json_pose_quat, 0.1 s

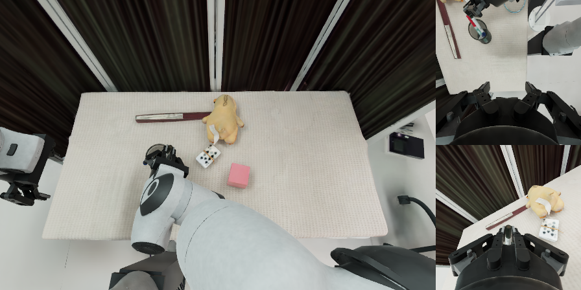R 440 179 154, 84 9 -53, -17 -90 -41, 15. L 305 418 303, -4 0 -100, -100 -1 4, 85. Camera 207 16 848, 36 1 -93, 6 -100 2
{"right": {"position": [0.440, 0.179, 0.154], "rotation": [0.144, -0.858, 0.175, -0.461], "gripper": 0.015}, "left": {"position": [0.305, 0.418, 0.303], "rotation": [0.017, 0.709, -0.704, -0.014], "gripper": 0.085}}

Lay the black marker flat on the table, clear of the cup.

{"right": {"position": [0.445, 0.154, 0.229], "rotation": [0.140, -0.858, 0.176, -0.462], "gripper": 0.000}}
